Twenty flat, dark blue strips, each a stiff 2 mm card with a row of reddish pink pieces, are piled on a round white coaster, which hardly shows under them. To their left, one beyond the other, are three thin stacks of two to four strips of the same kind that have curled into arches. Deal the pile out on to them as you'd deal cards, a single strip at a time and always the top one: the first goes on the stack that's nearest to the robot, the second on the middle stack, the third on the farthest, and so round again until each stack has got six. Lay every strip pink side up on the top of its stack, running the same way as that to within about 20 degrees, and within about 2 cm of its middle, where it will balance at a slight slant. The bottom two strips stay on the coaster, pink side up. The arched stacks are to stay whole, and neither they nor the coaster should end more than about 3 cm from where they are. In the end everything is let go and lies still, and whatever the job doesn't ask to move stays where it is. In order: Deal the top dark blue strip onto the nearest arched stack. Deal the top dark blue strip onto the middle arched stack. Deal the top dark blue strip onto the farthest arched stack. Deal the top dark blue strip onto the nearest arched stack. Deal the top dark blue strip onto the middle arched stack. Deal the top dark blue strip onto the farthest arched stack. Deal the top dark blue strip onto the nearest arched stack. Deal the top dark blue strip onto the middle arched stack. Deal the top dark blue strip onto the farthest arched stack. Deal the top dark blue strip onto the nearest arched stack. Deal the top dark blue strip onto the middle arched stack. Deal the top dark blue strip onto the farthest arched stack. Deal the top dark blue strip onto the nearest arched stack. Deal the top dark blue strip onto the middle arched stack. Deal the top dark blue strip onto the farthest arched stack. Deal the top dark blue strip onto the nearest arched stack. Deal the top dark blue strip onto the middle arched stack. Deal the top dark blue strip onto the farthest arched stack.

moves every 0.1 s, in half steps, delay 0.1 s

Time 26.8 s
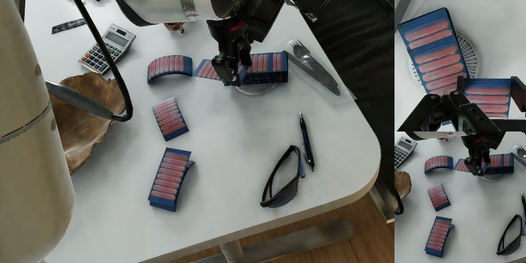C551 R482664405501600495455496411056e464522320

R440494470499540490490
R434494469499544490490
R444496475501538491490
R438496474499540490490
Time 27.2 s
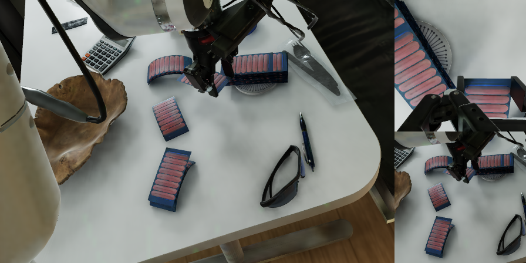C551 R471665400503600492438495421056e458520319

R433496471499544490490
R443494477501538491490
R438494474501540491490
R434494473499544490490
